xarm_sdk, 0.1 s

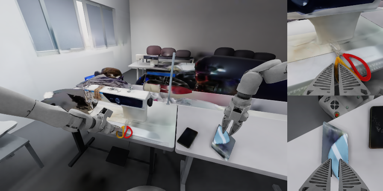R 378 -466 75, 0 0 -100, 68 73 0, 22. L 466 190 25, 60 -38 -71, -54 -84 0, 10. Base. Camera -124 24 581, 89 0 -46, 0 -100 0
right.set_servo_cartesian([377.8, -465.7, 75.2, 179.9, 0.3, 136.9])
right.set_gripper_position(154)
left.set_servo_cartesian([465.7, 189.5, 24.8, -179.9, -45.1, -32.9])
left.set_gripper_position(74)
base.move(0.0, 0.0, 0.0)

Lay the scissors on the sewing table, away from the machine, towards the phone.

right.set_servo_cartesian([377.8, -465.7, 75.2, 180.0, 0.4, 136.9])
right.set_gripper_position(148)
left.set_servo_cartesian([464.3, 188.7, 21.5, -180.0, -45.1, -32.9])
left.set_gripper_position(36)
